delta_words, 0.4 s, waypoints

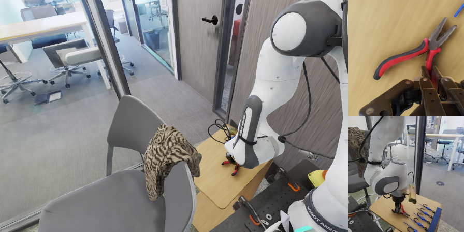R 247 792 459, -4 100 -2, 92 3 -40, 10. Camera 840, -6 67 74, 100 9 0

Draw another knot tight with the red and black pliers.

R right 9 down 3 away 3 ccw 1 close 10
